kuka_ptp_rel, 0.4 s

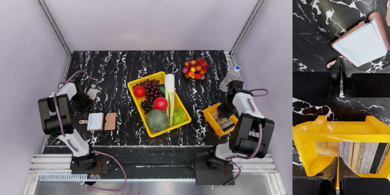R joints -17 83 51 -49 10 44, 231 -382 63, 11 -21 -97, -89 -46 0, 1. L joints 13 100 61 -53 11 46, 254 363 33, 0 -19 -98, -54 -83 15, 0. Camera -172 14 963, 50 1 -86, 0 -100 -1

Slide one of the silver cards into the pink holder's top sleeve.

R: PTP_REL {A1 0.05, A2 0.14, A3 -0.26, A4 0.40, A5 0.04, A6 0.03}
R: GRIP(0.0)
